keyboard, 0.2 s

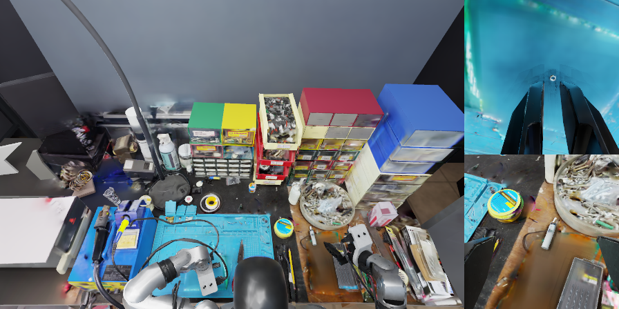R 342 772 300, -34 58 74, 93 7 37, 82. L -95 911 238, -1 100 -1, -95 -1 -33, 12. Camera 935, 0 76 65, 100 0 0

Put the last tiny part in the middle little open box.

L> f5
